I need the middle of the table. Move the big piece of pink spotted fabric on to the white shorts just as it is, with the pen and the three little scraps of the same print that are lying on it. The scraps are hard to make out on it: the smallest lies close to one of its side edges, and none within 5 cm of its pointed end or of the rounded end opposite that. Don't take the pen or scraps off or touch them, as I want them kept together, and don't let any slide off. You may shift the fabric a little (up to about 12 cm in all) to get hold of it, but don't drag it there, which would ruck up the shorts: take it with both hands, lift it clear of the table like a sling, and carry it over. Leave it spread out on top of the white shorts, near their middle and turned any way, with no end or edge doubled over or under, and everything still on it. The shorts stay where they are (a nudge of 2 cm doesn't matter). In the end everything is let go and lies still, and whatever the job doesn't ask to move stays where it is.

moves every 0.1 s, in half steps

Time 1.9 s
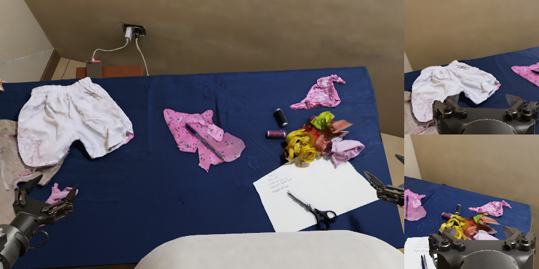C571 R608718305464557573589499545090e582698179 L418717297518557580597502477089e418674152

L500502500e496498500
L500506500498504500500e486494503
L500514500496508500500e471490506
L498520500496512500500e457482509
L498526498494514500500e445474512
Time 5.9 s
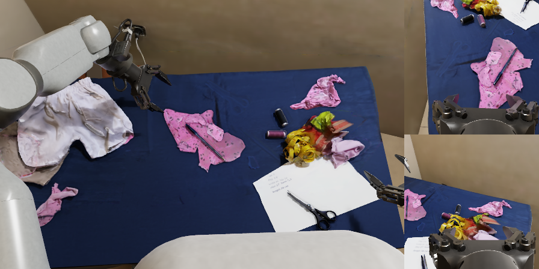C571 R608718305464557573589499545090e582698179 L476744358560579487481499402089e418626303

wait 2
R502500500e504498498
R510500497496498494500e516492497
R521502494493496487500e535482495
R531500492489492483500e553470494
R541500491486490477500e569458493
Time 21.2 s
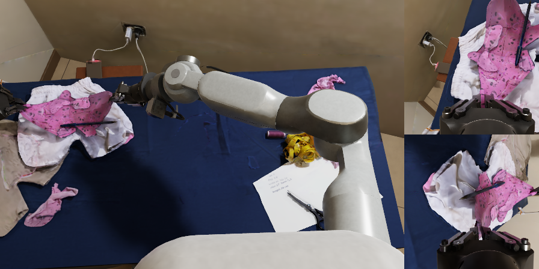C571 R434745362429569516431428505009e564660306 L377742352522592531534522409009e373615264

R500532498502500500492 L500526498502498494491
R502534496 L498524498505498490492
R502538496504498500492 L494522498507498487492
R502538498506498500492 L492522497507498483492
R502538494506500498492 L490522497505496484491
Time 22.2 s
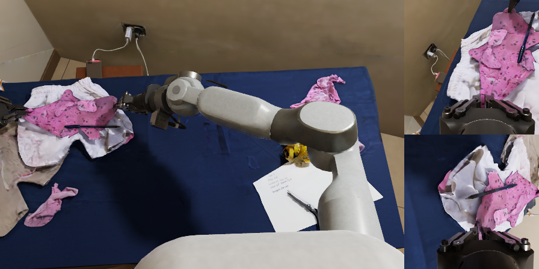C571 R434756361429568519431428500009e563667303 L376750352538584538541522411009e371625264

R502504500
hold
L502502498
hold
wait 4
R500500500502500500514 L500500500500500500514
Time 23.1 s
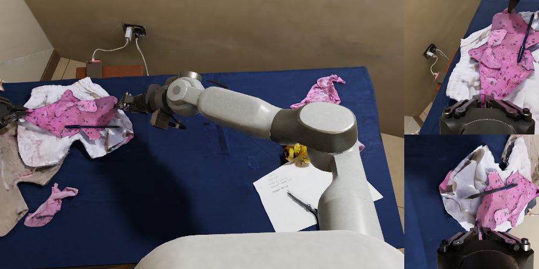C571 R434757361429568520431428500009e563668303 L376751352538584538541522411009e371626264

R498500500502500500514 L500500500500500500513
R498500498500500500511 L500500500500500500511
hold
hold
hold
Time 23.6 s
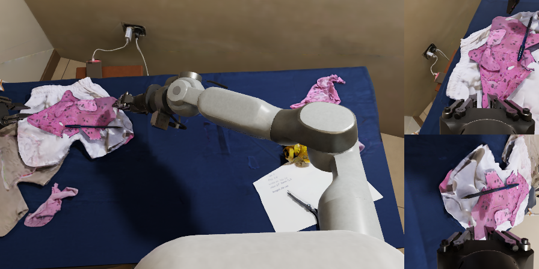C571 R434757362429568520431428500021e563668303 L376751352538584538541522411021e371626264

hold
R502488500 L498488500
R504476500 L496476500
R512456505 L488458499
R517444509 L484450497
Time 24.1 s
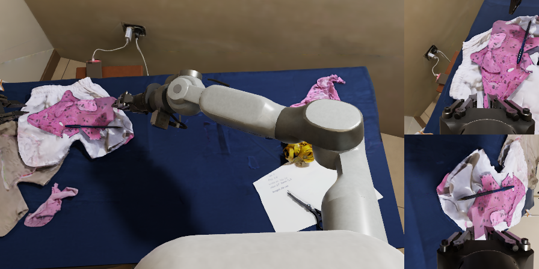C571 R435753360429568519431428500021e565666303 L376746352538584538540522411021e370623262

R519442512 L482450499
R519446512 L482454499
R513468509 L488476499
R505484508 L494492500
R504496504 L498502498
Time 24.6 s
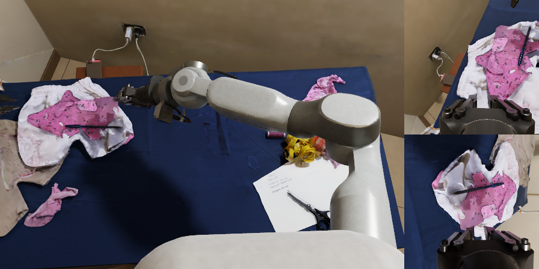C571 R438744361429568519431428500021e570661304 L373737352538584539541522411021e369620258

R502496504
R502496504
R502496504
R502498504
hold
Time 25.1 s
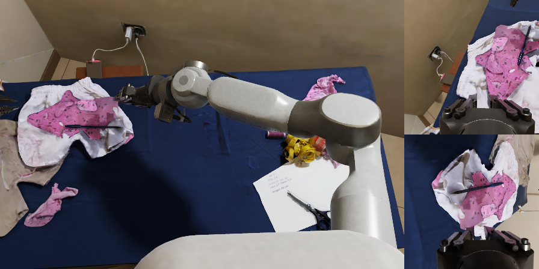C571 R438744361429568520431428500021e570661304 L372738352538584538541522411021e369620258

hold
hold
hold
hold
hold
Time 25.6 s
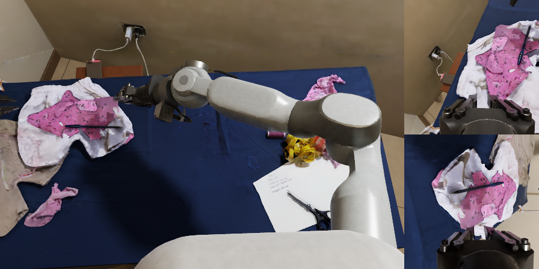C571 R438744362429568520431428500021e570661304 L372738352538584538541522411021e369620258

done
